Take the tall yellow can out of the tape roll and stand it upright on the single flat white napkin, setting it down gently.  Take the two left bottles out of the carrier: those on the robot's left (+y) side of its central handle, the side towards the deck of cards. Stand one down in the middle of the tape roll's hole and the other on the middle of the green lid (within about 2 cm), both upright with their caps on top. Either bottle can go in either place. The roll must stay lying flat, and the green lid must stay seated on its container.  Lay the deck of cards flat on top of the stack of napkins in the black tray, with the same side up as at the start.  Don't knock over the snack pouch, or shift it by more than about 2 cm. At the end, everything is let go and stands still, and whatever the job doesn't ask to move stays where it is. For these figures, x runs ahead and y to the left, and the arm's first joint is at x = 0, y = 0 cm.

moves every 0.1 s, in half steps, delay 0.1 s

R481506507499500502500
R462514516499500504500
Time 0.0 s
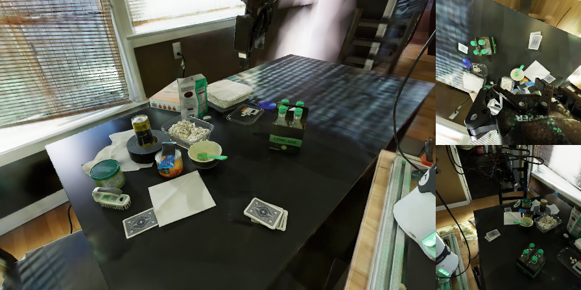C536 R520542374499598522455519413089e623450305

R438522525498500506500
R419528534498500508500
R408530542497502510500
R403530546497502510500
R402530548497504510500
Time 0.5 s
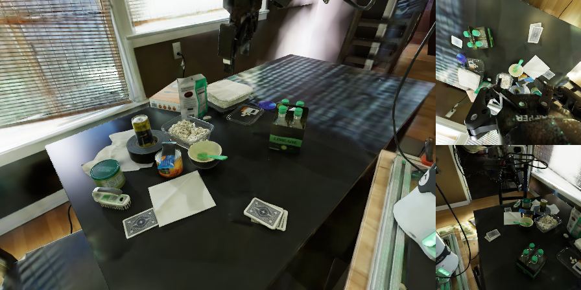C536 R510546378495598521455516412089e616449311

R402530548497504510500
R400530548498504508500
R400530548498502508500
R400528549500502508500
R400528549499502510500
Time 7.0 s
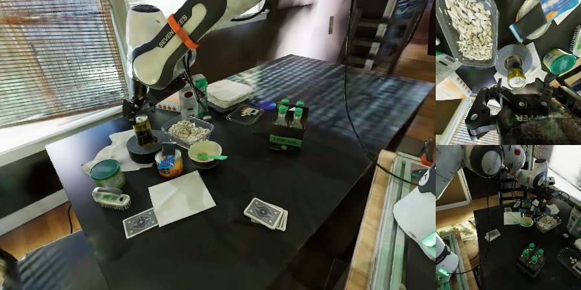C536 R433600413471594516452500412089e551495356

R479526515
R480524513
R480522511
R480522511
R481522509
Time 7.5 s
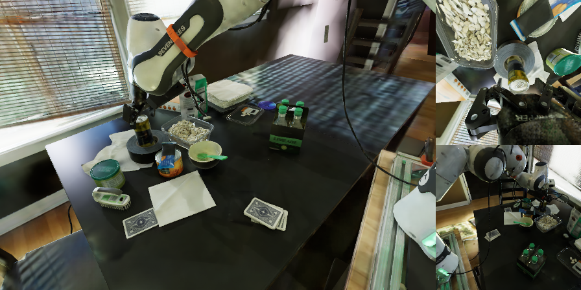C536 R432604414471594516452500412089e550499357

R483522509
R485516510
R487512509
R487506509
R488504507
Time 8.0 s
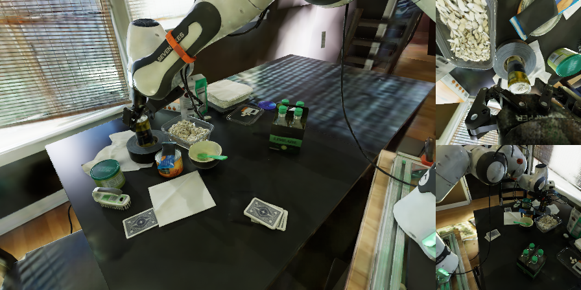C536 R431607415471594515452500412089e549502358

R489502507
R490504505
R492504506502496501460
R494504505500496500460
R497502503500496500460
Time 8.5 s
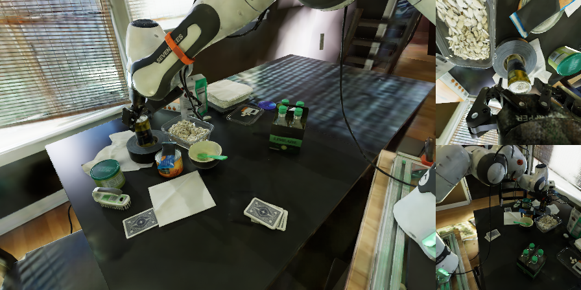C536 R430607415470594516452500412079e548503358

R499500502500498500460
R502500501500498500460
R502500499498500499460
R502500499498500499460
R502498499498500499460
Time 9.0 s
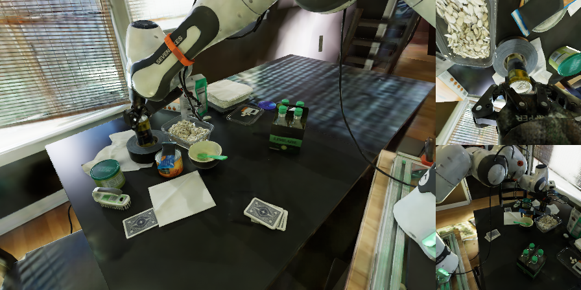C536 R429607416470594516453500412058e548504358

hold
hold
hold
hold
hold
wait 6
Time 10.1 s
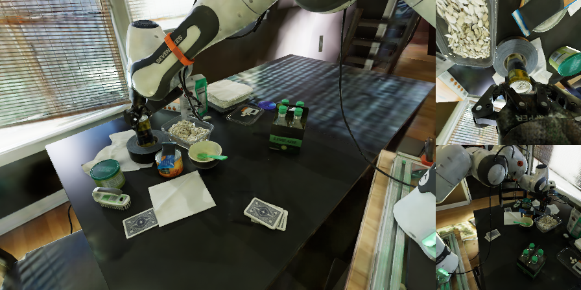C536 R429607416470594516453500412058e548504358

hold
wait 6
R503478497
R507454498
R509428498
R510404501
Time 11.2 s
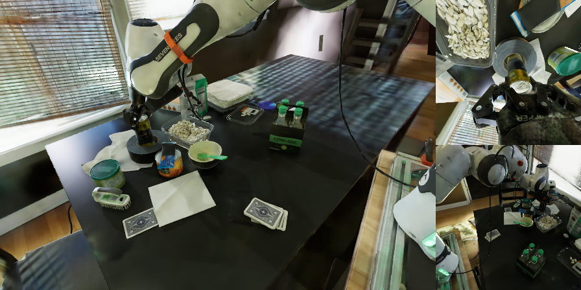C536 R429606415471594515453499412058e549502358

R515390498
R519388493
R527396479
R534404468
R545418453
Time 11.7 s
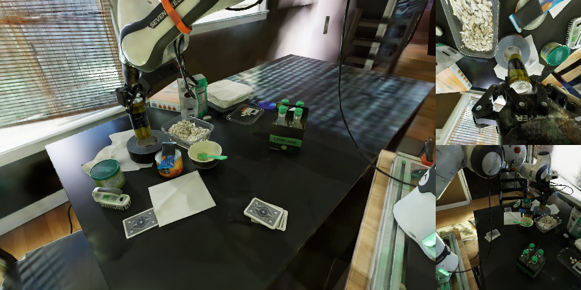C536 R429588414470594515454499411058e552493356

R555430441
R564444431
R570452427
R571462423503506503490
R569468422503508505490
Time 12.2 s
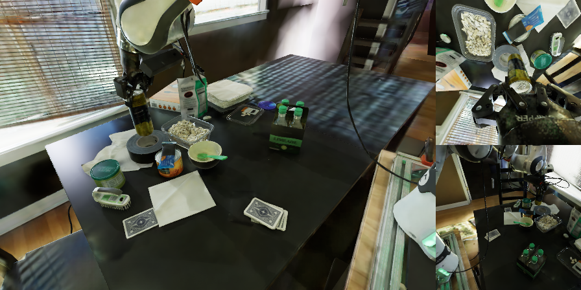C536 R436578403472595513456499410058e559480351

R570474421505508506490
R570478421505508506490
R567478422504508507490
R566478424506506508490
R566476426506506508490
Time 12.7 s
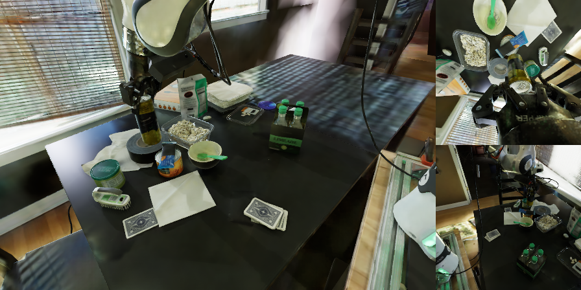C536 R446577388473595512456499410058e566469343

R566474426506506508490
R566474426506508508490
R563472427506508508490
R563474427506506508490
R561474428508506509490
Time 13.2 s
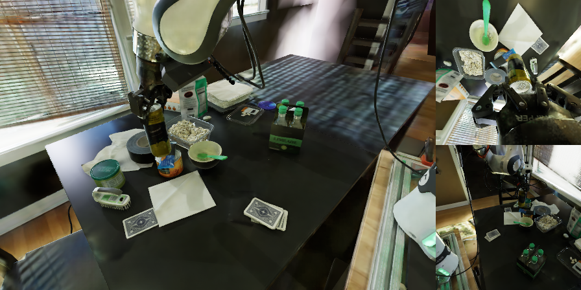C536 R457576373473596512455498411058e574461336

R558486430508506509490
R556496431508506509490
R548520445506504508490
R538540457505504510490
R523556478505504510490
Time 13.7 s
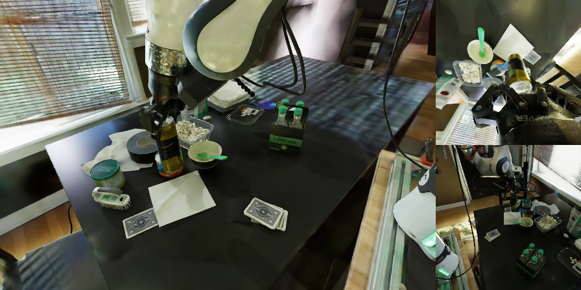C536 R467579359474596513455500411058e580457330

R511568491505506510490
R498572501503506509490
R487570502501504511490
R480558503501504511490
R480546503501502511490
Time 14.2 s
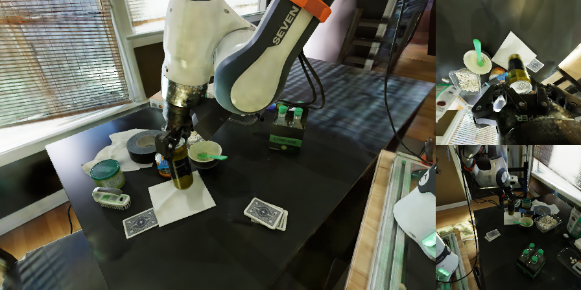C536 R472593357474595515454501411058e576459331

R478534504501502511490
R476524503503502511490
R474516505503502511490
R474512503503504509490
R475510501502502509490
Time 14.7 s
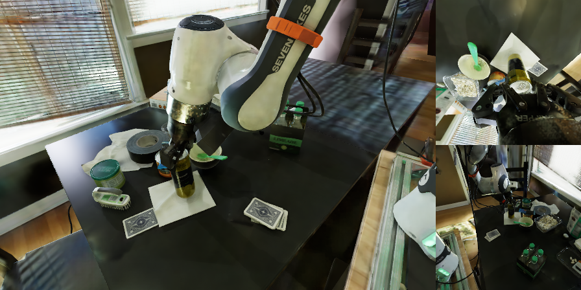C536 R472601357474595515454501411058e570462333

R475508501501502511490
R476510503501502511490
R478508504501502511490
R478502504502502509490
R477496501502502509490
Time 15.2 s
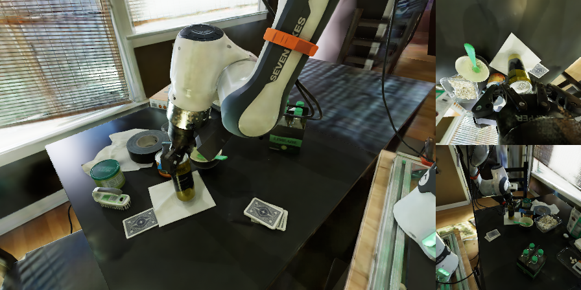C536 R472604357474595514454501411058e568464333

R477492501503502511490
R477490501503502511490
R479490502502502509490
R483494501500502506490
R487496500
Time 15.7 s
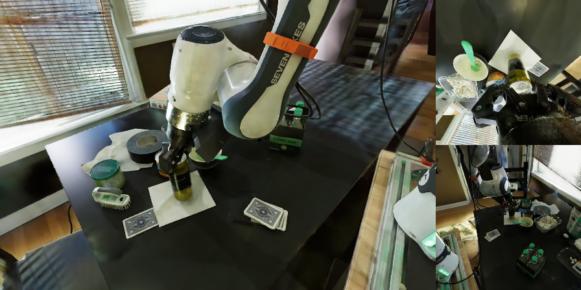C536 R470604357472595515454500411058e567465333

R493498502
hold
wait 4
R500506500
R500512500
R500516500
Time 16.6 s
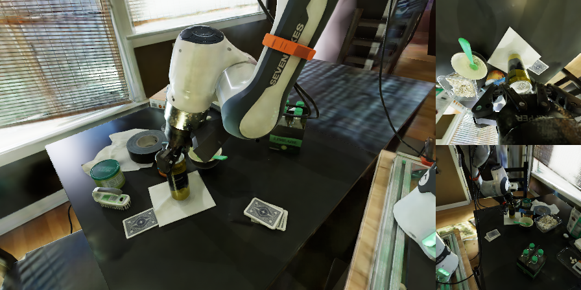C536 R469604357470594515453500412058e566465333

R500520500
R498522499
R498522499
R498522499
R499524498
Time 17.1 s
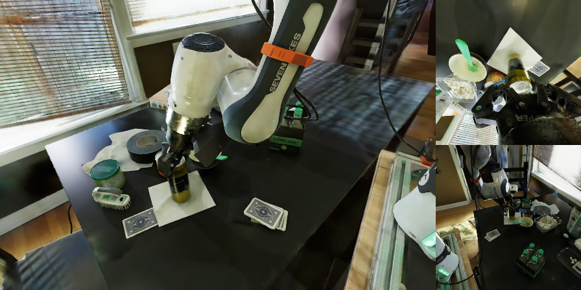C536 R469607357470594515453500411058e565466333

R501530498
R502536499
R500500500500500500490
hold
hold
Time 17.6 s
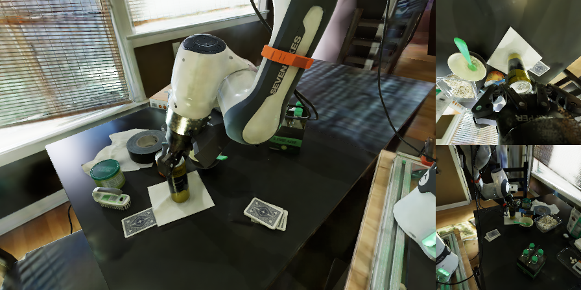C536 R468607358469594516453500411058e564467332

hold
R500500500500500500531
R500500500500500500531
R500500500500500500531
R504502499500500500522
R514484494499500498512
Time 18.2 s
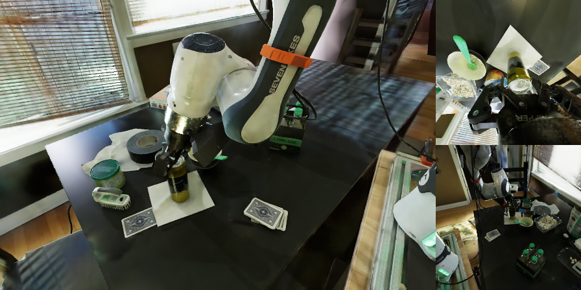C536 R468606358468593516453500411081e564466332

R522464490
R531436486
R544416486
R559406490501504496500
R571404494502506494500
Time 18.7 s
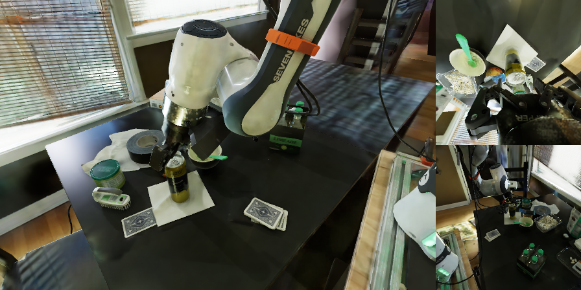C536 R467599356467593516453498412089e569463332

R588418507500514494500
R599434519500520492500
R606454536498528491500
R610470545498534493500
R610482551497540495500
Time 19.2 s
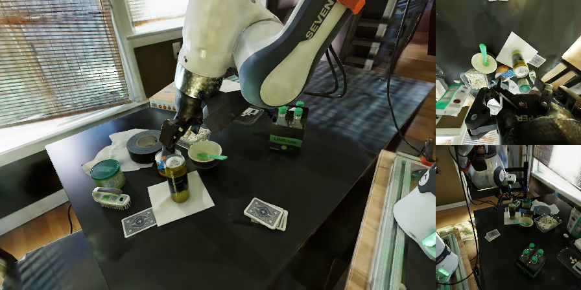C536 R478585360469593520444499417089e584455328

R607490555497544495500
R604492556499544496460
R602490555499544496460
R602488555501546496460
R602486555501546496468
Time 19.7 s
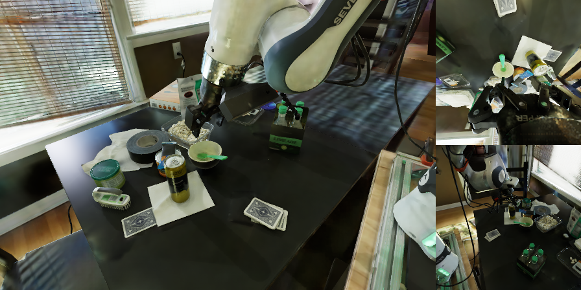C536 R493584371476594525424498435069e592452327

R603484554501546496478
R603482554499546496489
R603482554499546496500
R601482553501546496500
R602482551501548496500
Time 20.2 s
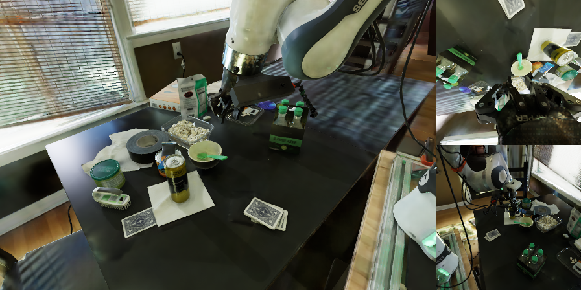C536 R507582383484594531409498460042e600450326

R600484549501548496500
R600484549499546496500
R600484549499546496500
R600484549499546496500
R598486548499546498500
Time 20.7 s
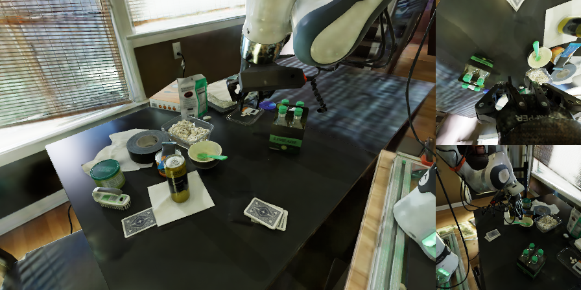C536 R522579394495594534401499488042e606449324

R596490547499546498500
R597494546499546498500
R595500545499546498500
R595504547499544498500
R571504529499532496500
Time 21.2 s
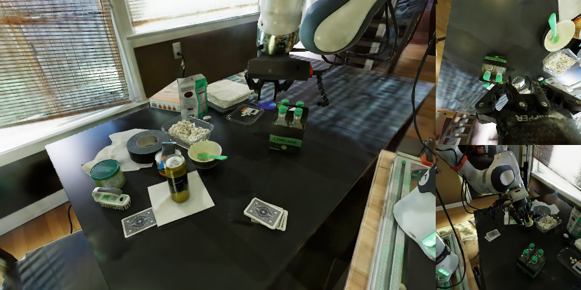C536 R537578405504594534401498517042e609449324

R562510529499526496500
R555516527499524496500
R552520528499524496500
R542520521497516495500
R534524518497512495500
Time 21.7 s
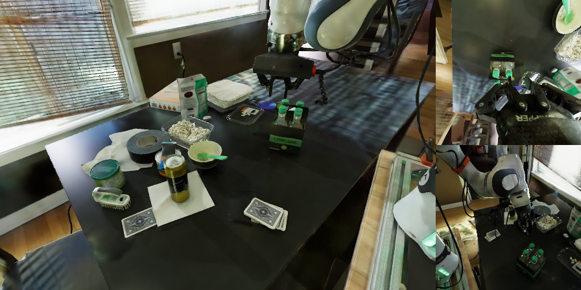C536 R547580411509594533406497533042e609449325

R526526518499510496500
R522526519499508496500
R518526518499506496500
R516524517499506498500
R512524516
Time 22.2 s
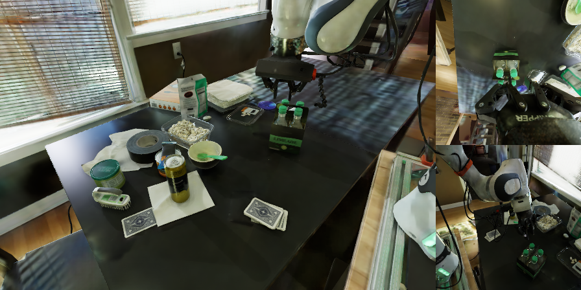C536 R551583414512594531408499538042e607449327

R510526515
R508526515
R507522512
R505516510
R504512507
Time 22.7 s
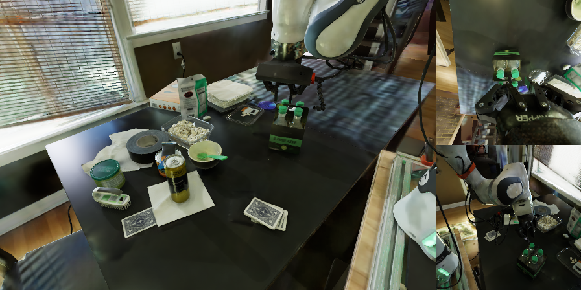C536 R552586415513594531408500540042e605450330

R502508507
R503508505
R503508505
R503508505
R503506505
hold
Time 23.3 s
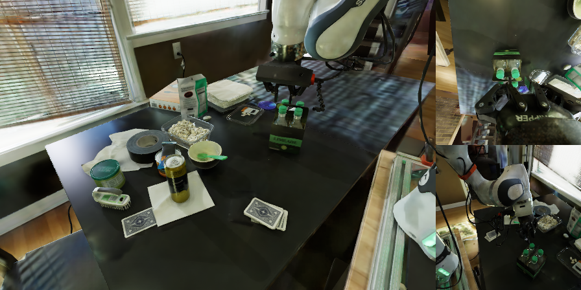C536 R552587416513594531408500540042e605450331

hold
hold
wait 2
R501514502
R503528505
R503528505
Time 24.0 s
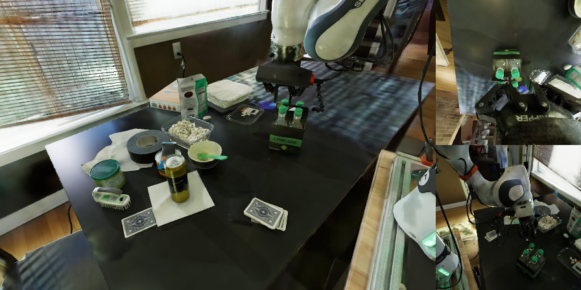C536 R552588416513594531408500539042e604450331

R501522502
R499512502
R499504502
hold
hold
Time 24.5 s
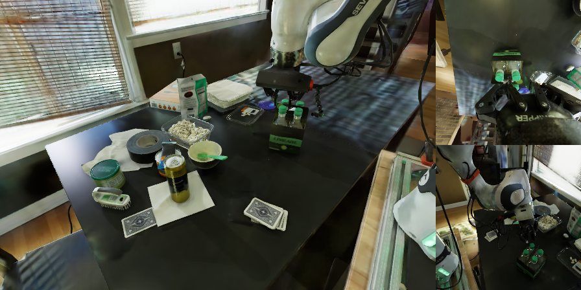C536 R553591417513594531408500540042e602451334

hold
R503510503
R505518506
R507524506
R507524506
R505522506
R502520507
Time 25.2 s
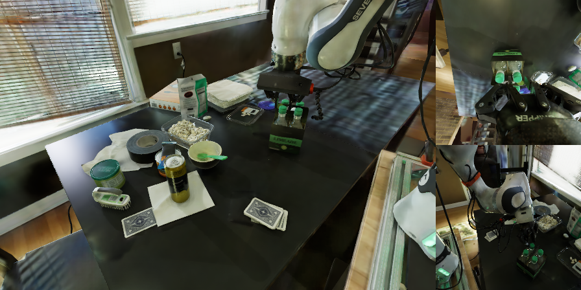C536 R554594418513594531408500540042e600452336

R502520507
R504520507
R503516505
R503512505
R499506502
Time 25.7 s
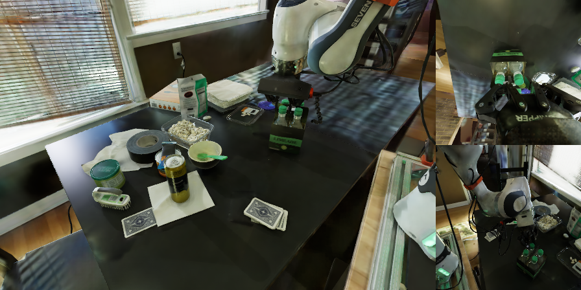C536 R554597418513594531408500540042e598453338

hold
hold
R499500502500500500460
R500500500500500500460
R500500500500500500462
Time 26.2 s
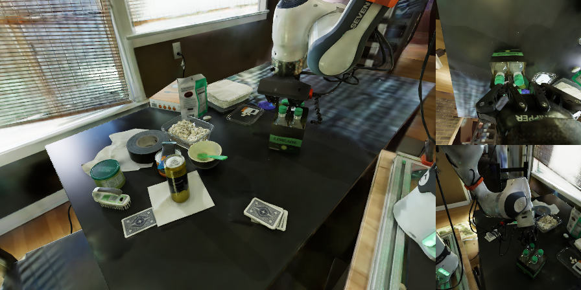C536 R554597419513594531408500540033e598453339

R500500500500500500472
R500502500500500500474
R500500500500500500474
R500500500500500500474
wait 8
R501478496
R504456493499500498490
R505426491
R507400490
R506380487
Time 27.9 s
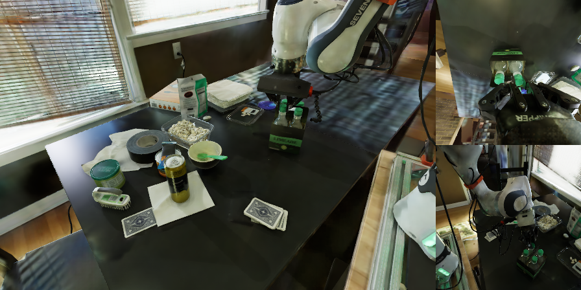C536 R554595419513594531409500541026e600452337

R506372485
R508372481
R506374479
R505378476494496498490
R502380473494494498490
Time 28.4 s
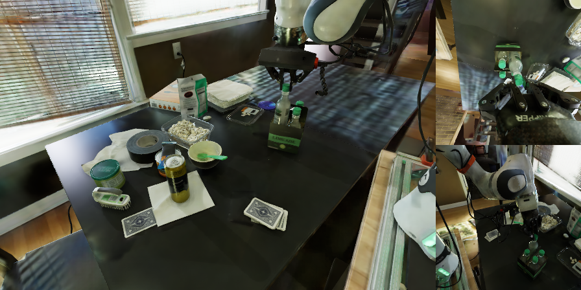C536 R555576420514594532409499541026e610449326

R486400456494486498490
R468418438496476499490
R444448437496470499490
R426470440494466500490
R416488452492464498490
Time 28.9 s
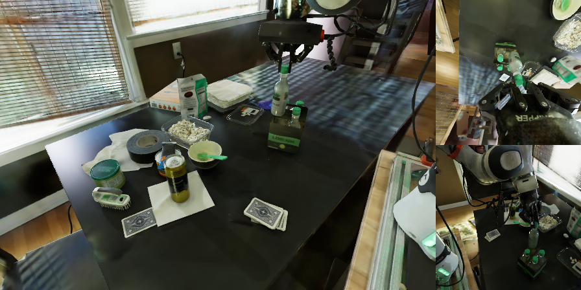C536 R549562417511593535405499532026e617448318

R410494465492464498490
R401496481494464500490
R395498490494464500490
R391502495494466500490
R388502498494466498490
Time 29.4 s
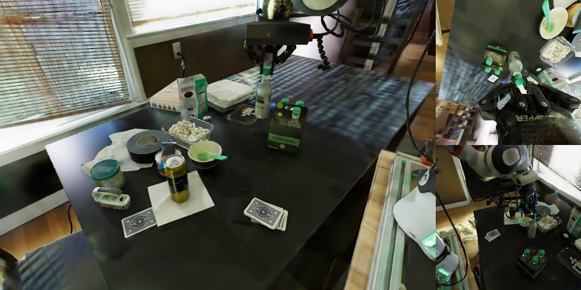C536 R534561413504593536401499513026e613448320

R388502498494466498490
R388502498494464498490
R388502498494464498490
R388500498494466500490
R388500498496466501490
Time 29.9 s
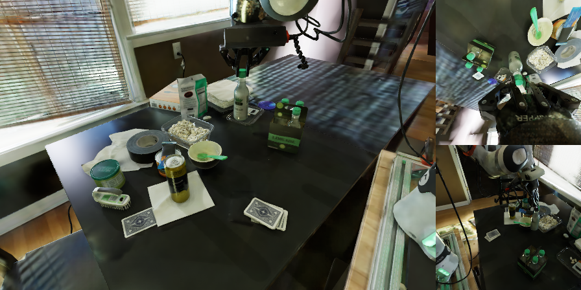C536 R516562413498593536400500494026e603450327

R386500497496466501490
R386500497496466499490
R386500497496466499490
R386500497496464499490
R386500497494464498490
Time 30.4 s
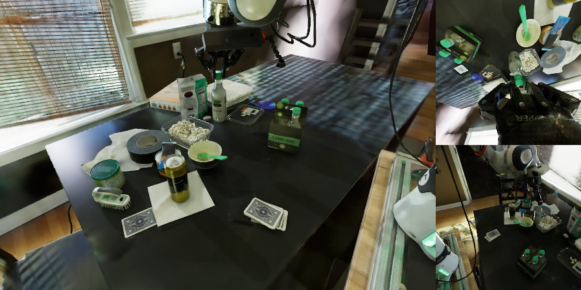C536 R498564414492593535403500475026e592453332

R386498497494464500490
R384498497496466501490
R384498497496466501490
R384498497496466501490
R382498496496464501490
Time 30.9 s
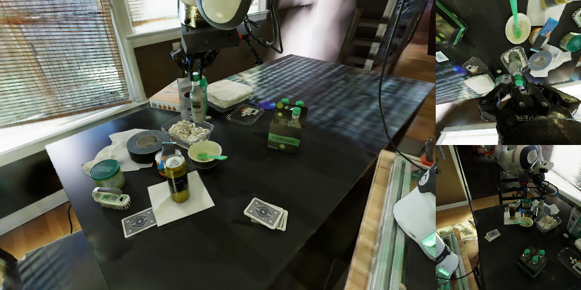C536 R480565415486594532410501457026e582457337

R384498497496464499490
R384498497496464499490
R387498496494466498490
R388500496494466498490
R390500497494466498490
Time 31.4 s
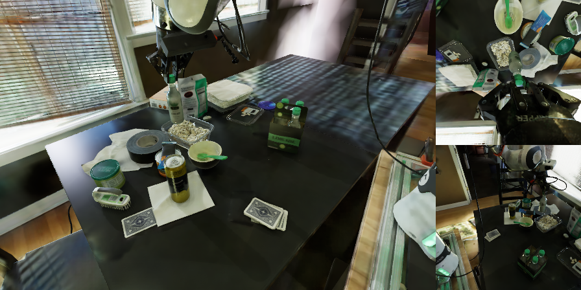C536 R461566416479593530420501440026e572465343

R390502497493466496490
R390504497493466496490
R391512495492466498490
R391518495492466498490
R404532494492470498490
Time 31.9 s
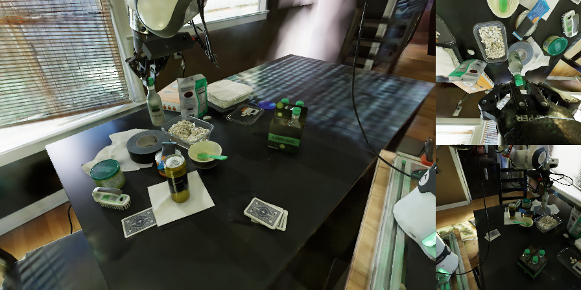C536 R444568417475593526432502427026e562475349

R417538492492474498490
R434536491492480500490
R453532488492484500490
R469526486492488500490
R477518485494492500490
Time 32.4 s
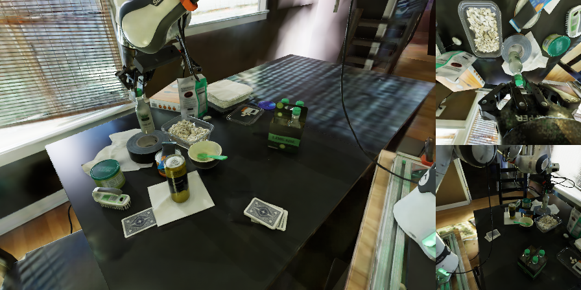C536 R433577418473594523440502420026e555486353

R482512484494492500490
R482506482494492500490
R482504482495492503490
R482504482495492503490
R482504482495492503490
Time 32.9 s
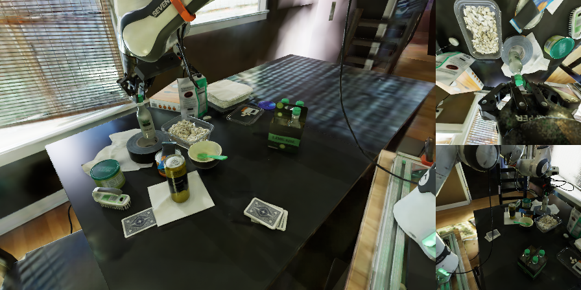C536 R433583418474594522441502419026e553489354

R482504482495494503490
R482498482495494503490
R482492484497494503490
R482486484497494503490
R482484484497494503490
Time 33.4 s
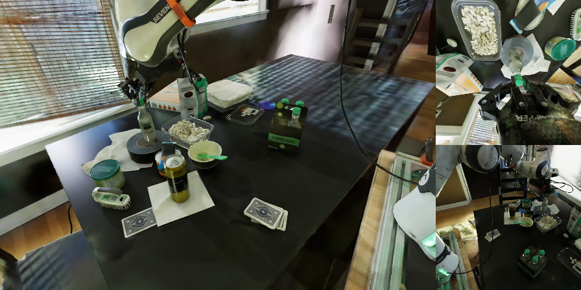C536 R433585418474594521441502419026e553490355

R482484484497494503490
R482486484497494503490
R484488483495494503490
R489492486
R496496493
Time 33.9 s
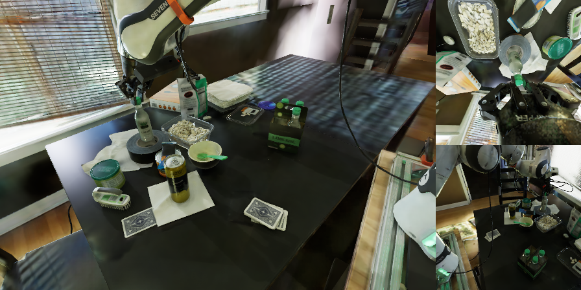C536 R431583417472594520442500418026e553490355

hold
R502502499
R504502499
R504502499
R502508499
R500512500
